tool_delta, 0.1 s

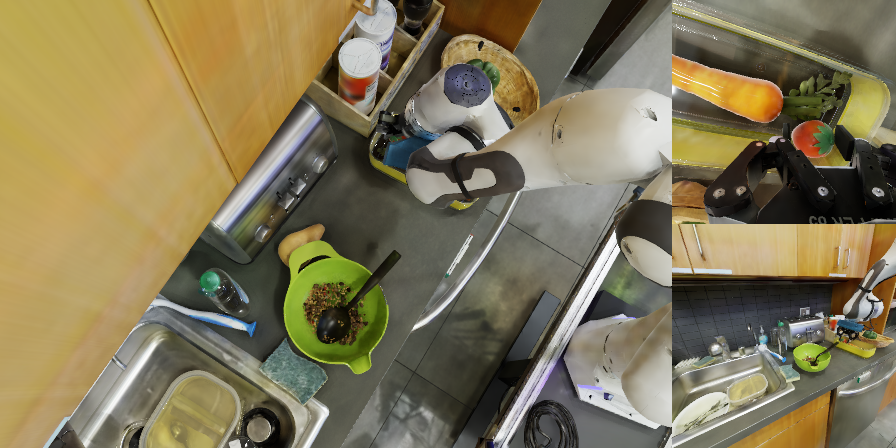R 132 1154 466, -17 97 16, -96 -20 19, 52. Camera 1194, 0 97 24, 100 0 0

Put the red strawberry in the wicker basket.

R497504506499500500499
